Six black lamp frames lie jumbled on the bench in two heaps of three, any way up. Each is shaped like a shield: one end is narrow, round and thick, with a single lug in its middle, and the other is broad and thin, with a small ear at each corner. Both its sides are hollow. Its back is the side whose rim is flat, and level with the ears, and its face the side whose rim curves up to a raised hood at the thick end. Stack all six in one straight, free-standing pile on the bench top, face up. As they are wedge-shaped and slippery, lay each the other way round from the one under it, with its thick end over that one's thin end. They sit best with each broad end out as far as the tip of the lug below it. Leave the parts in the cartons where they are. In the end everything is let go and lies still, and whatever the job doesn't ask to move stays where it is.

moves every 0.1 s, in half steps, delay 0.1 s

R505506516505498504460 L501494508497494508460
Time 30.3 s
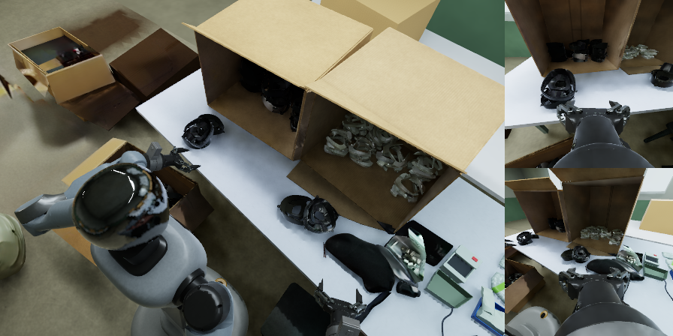C559 R569754304523558578596499472103e481728196 L435795447565558548560499420104e317748355

R508514532510494510460 L502488517493488515460
R519526563518482522460e593468504 L516464528486480527460e493394679
R529536583526474532460e637456515 L516456538480470542460e520318761
R538552585519464537461 L515446559476464557461e584320787
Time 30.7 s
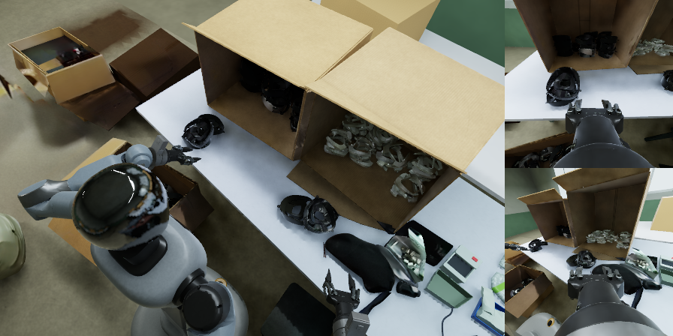C559 R571757315509550586598512483057e492725197 L436793451553568550568500427057e318743368

R541552585516458535473 L502436582473456568473e642332774
R536532548507476518488 L469448585481460561488e622352705
R534536544495472514500 L440466613485458562500e613356671
R528538572492452517500 L426482635491460561500e605362645
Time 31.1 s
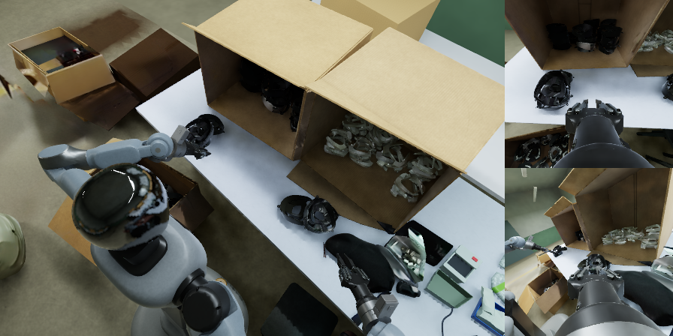C559 R576765330473540588593535512024e529712216 L450789452542580543572499431024e331730400

R543546594476446504500 L418490629494464554500e582376609
R554560584465452493500 L419494617499470544500e560396577
R548562588459464481500 L429486595502476530500e537418547
R546566594456474471500 L453484564505484516500e517446523
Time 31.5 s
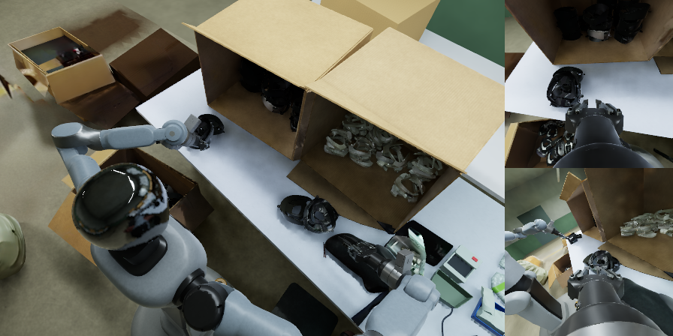C559 R582774351446557563584538538024e556694252 L443790465518588544579513440024e340720413

R541560600461490465500 L482490529504494505500
R536564607467500461500 L496502505
R513560578476504472500 L498502503
R495554559486504479500
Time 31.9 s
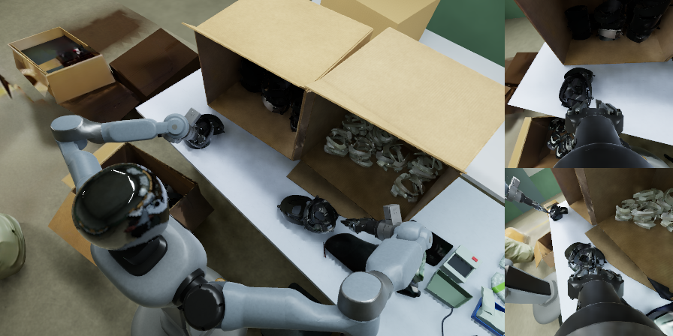C559 R589785369460579546591527533024e561689276 L440789468515588546580516443024e342715415

R489544524492502491500
R481528511 Le500484503
R493514502 Le500484503
R499504502
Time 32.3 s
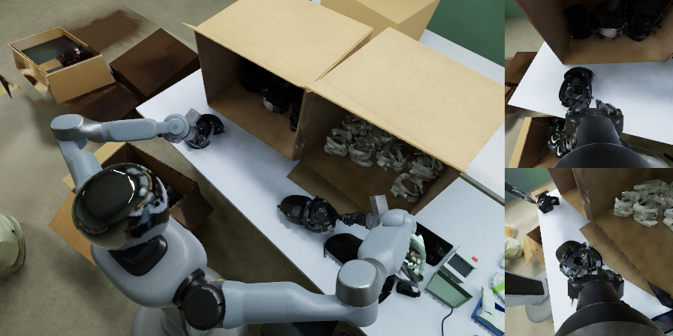C559 R588792374465584542592523531024e561689282 L440789468515588546580516442024e342714415

hold
hold
hold
hold
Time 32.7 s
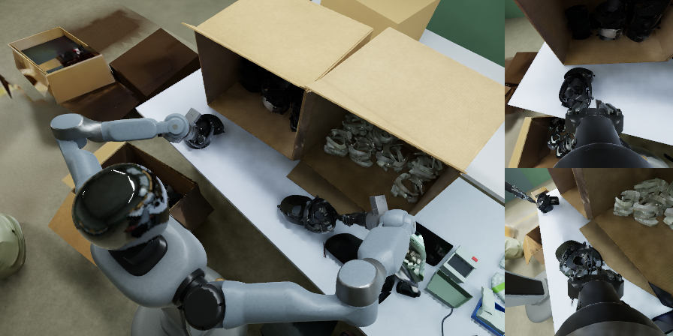C559 R588792374465584542592523531024e561689282 L440789469515588546580516443024e342713415

hold
hold
hold
L506504512
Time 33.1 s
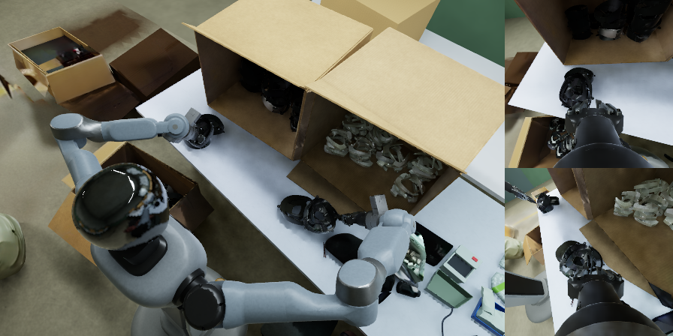C559 R588792375465584542592523531024e561689282 L440789469515588546580516443024e342713416

L512508524
L517524533
L517538536
L510540526
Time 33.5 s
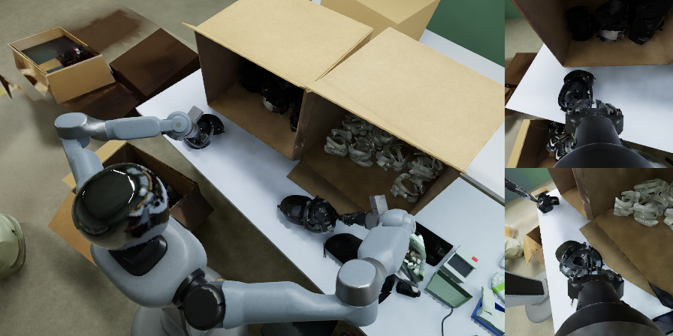C559 R588792375465584542592523531024e561689282 L443792474515587546581516443024e345714417

L504534518e515494509
L504524511e511488509
L504516511
L505506506501500498477
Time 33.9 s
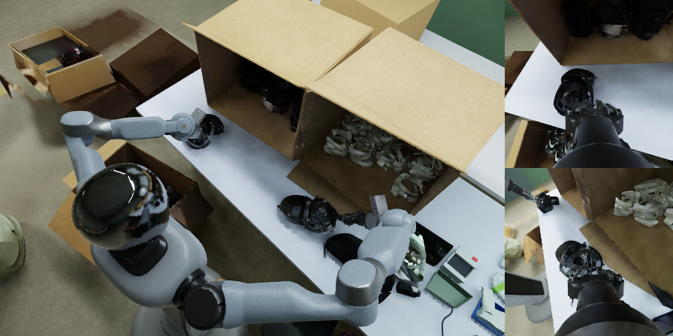C559 R588792375465584542592523531024e561689282 L444798477515588545581516443024e348714419

L503502500500500500477
L501500498500500500486
L501500498500500500491
L501500498500502500491
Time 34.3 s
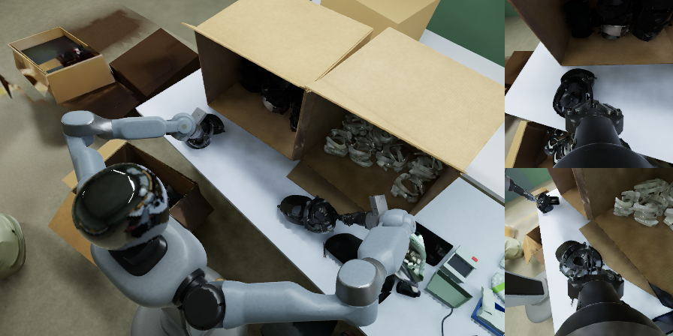C559 R588792375465584542592523531024e561689282 L444798478515588546581516443009e348714419

L503500500500502500491
L500492500
L500486500
L501466498
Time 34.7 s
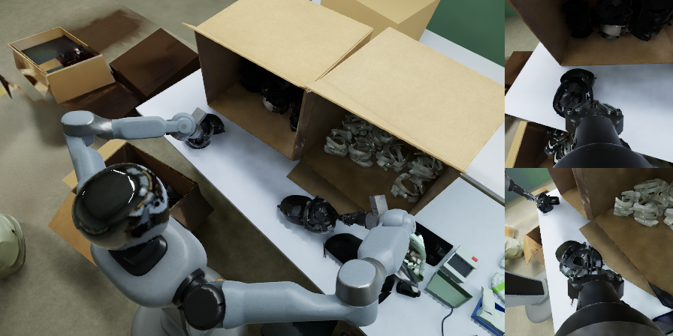C559 R588792375465584542592523531024e561689282 L444798478515588545581516443009e348713419

L504450498e497474500
L523442477502512497491e494470498
L537446455502524497491
L558470421501542498491
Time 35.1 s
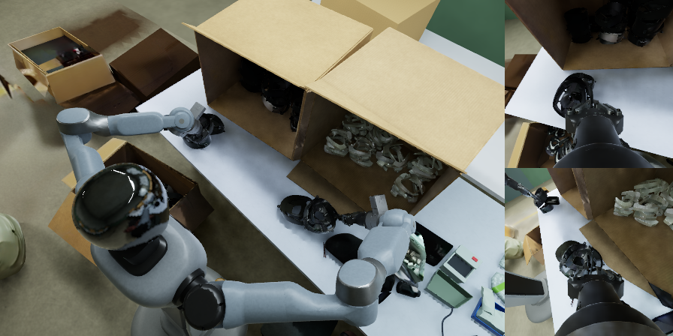C559 R588792375465584542592523531024e561689282 L446789476517587545578515440009e347708419

L575486404501554498491
L576498395500558500491
L574504398500560503491
L567510400497562508491e553422516
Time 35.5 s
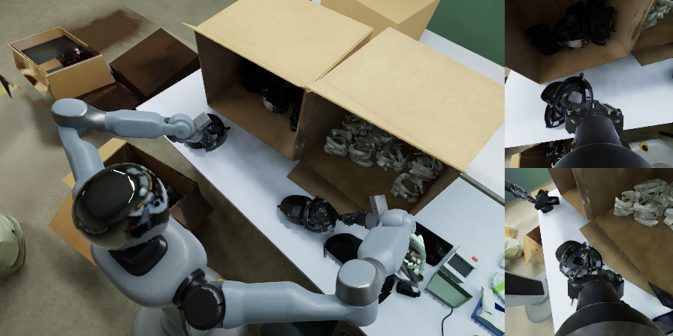C559 R588792375465584542592523531024e561689282 L462787456535587534547515413009e351695420

L566514402494562511491e567424519
L565512409494560511491
L565516413492558514491
L562520417494554518491e619444519
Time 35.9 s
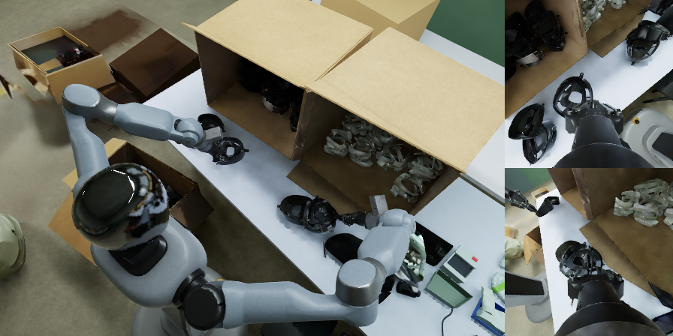C559 R588792375465584542592523531024e561689282 L475790438539591514508512401009e364684424

L565520419495552519491
L566528415494550521491
L569532414493546522491
L552544439495534516491e635482488
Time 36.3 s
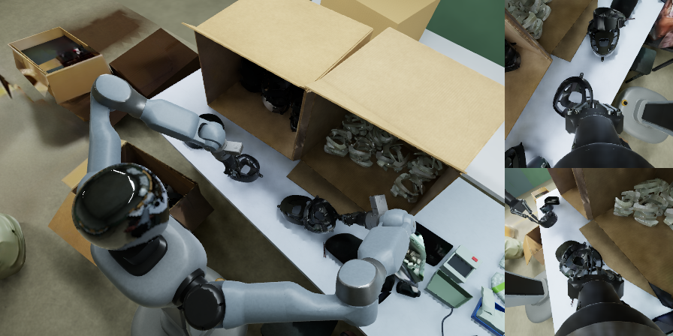C559 R588792375465584542592523531024e561689282 L488796419527596496469505405009e390675426

L533552470499522512491e606490484
L506544495501510508491
L504528501
L501512506
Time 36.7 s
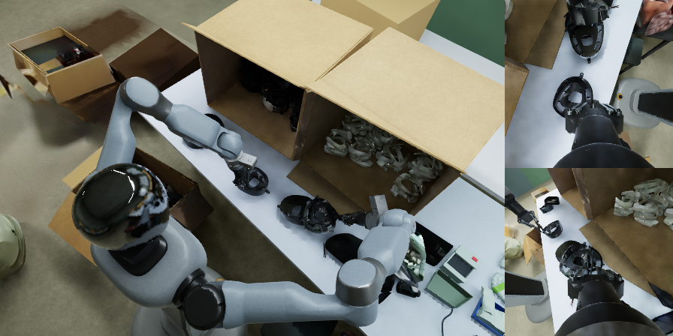C559 R588792375465584542592523531023e561689282 L494804412519598491456501410009e409674424

L500504503e515486491
Le513482490
hold
hold
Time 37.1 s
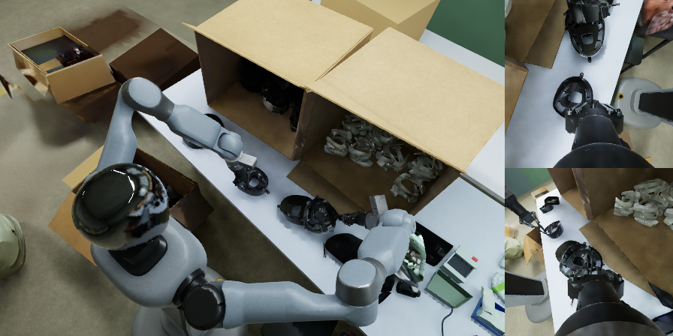C559 R588792375465584542592523531023e561689282 L494805412519598492456501410009e411673424

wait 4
L500506500500498500491
L500512500
L500516500500498497491e523484487
L500516500e529476482
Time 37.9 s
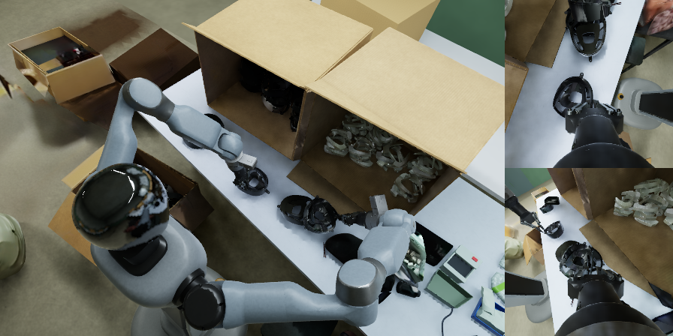C559 R588792375465584542592523531023e561689282 L494807412520598492457501410009e412673424

L496508505
L497510500
L498512499e523488487
L497514500e528486484
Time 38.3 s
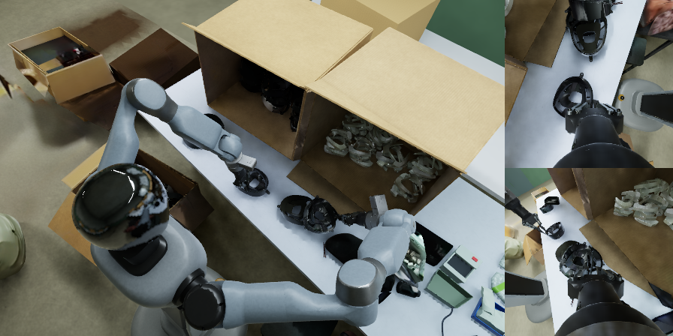C559 R588792375465584542592523531023e561689282 L494809412521597491457501410009e416670421

L498512503
L499512504
L499512502
L499510502
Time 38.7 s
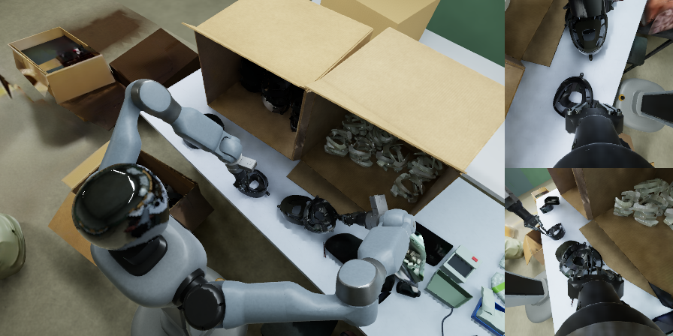C559 R588792375465584542592523531023e561689282 L494811412521597492457502410009e419669420

L500500500
L500500500
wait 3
L497502500500500500514
L500500500500500500514
L500500500500500500512
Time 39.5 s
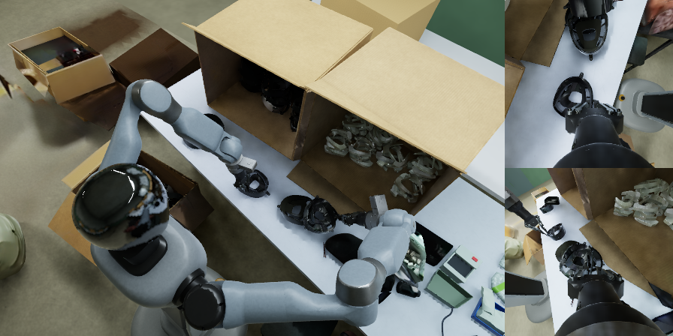C559 R588792375465584542592523531023e561689282 L495811412521597492457502410014e419670420

hold
hold
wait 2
R497510508500506500500 L497492500
R491520515499510502500 L496484502
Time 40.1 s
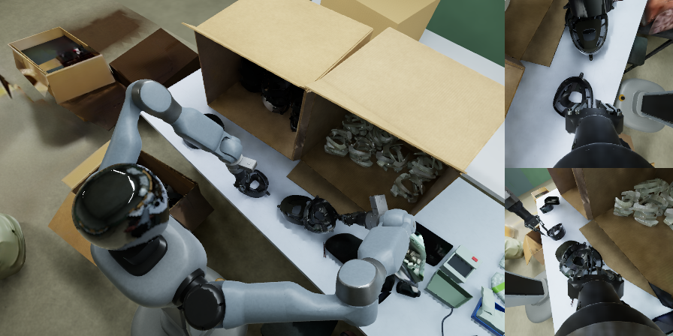C559 R588792375466584543593522530023e561689282 L495811413521597492457502410022e419669420

R481532515498508503500 L489466504
R482538517496508502500 L482454501
R482534517 L463448535e458452485
R483528512 L443448567501504498500e440456489
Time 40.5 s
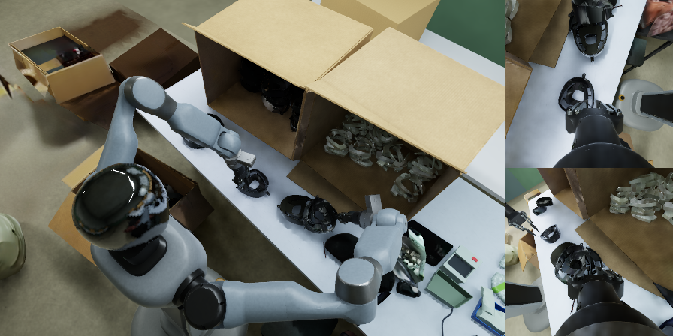C559 R586798379468584544594523523023e561691284 L493803415521597492457502410022e414664419

R488520509 L429452602504506495500
R492516507 L426458609503508492500
R496508505500500500477 L424466621505512491500
R499502502500500500477 L425468626507516488500e401516514
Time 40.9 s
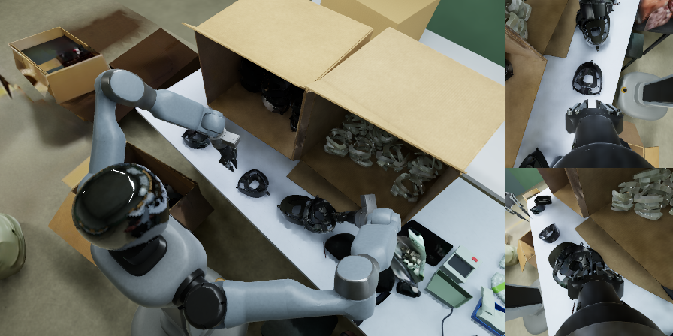C559 R584802380468584543594524523019e561693286 L479795434524597492451505413022e400659418

R500498500500500500486 L426470628510524487500e403526514
R500498500500500500490 L429470625513530487500
R500500500500500500490 L432472624518538493500
R500500500500500500490 L429474625521542499500
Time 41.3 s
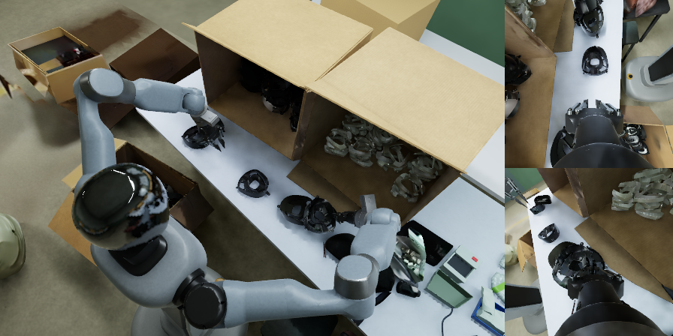C559 R584802380468584543594524523011e561693286 L464789458530595493434516426022e384662420

R500492500 L432478617524546511500e491520508
R500484500 L430482613527546521500e507518511
R500464500 L445482604527544531500
R500448500 L444482598527540541500
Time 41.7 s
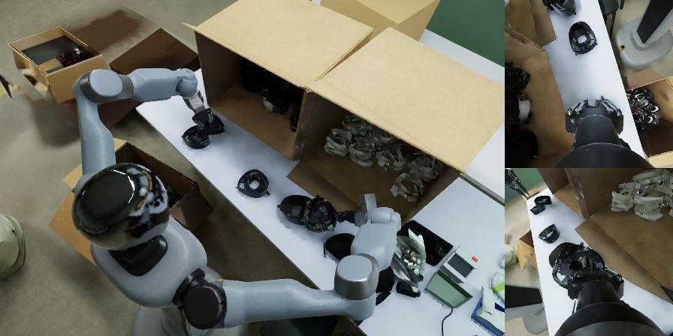C559 R584800381468584543594524523011e561692286 L450785480518598501412517457022e384665421

R474440520500490497490 L449488592526534548500
R445442538499480494490 L441496593527528554500e579520508
R406456566501466493490 L453516570520522546500e569534513
R386470579500458490490 L469532547513514535500
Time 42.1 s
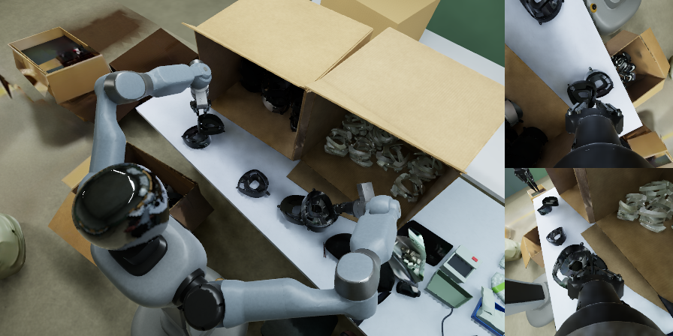C559 R577790386467586540593521532011e560686287 L439784499486597519403490480022e399666422

R377486584499452489490 L479532524507506521500
R380490584501452488490 L489524511502502507500
R384496585504454488490 L491510508
R385502580503454487490 L495504504
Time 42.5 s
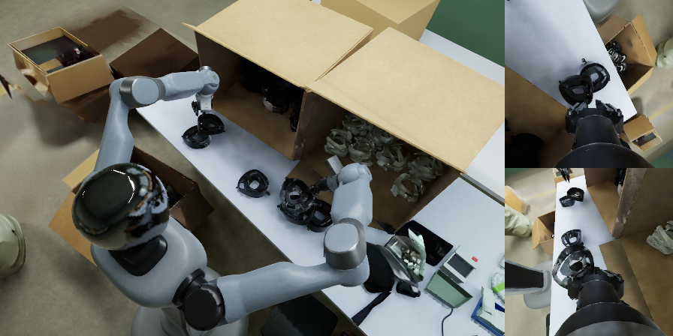C559 R551786405463589528577512563011e555682307 L436789503475594524404479484022e407671424

R381504582504456488490 L496500502
R384504585506460489490 L496500502
R388512583506464492490
R384516585506468492490
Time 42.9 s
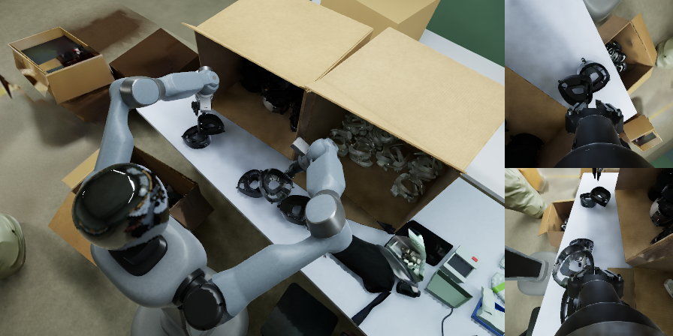C559 R530787420464591521558505582011e548682323 L435789503475594524404479484022e407671424

R418534560505478494490
R449548539505484496490e482546539
R489544514501494498490e500544513 Le492506504
R494528505 Le491506505
